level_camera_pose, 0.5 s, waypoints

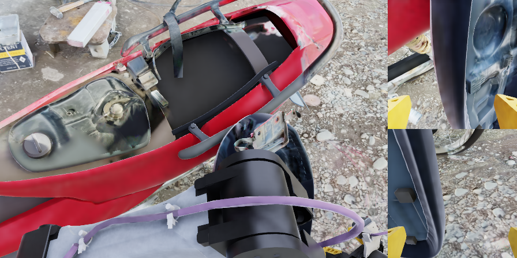R 393 852 341, -50 47 73, 84 7 53, 93. L 60 632 286, 19 34 92, 98 -8 -18, 74. Camera 1125, 1 76 64, 100 -1 0
R598713335450547573584507553093 L515658322519534592598492482074

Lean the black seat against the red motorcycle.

done
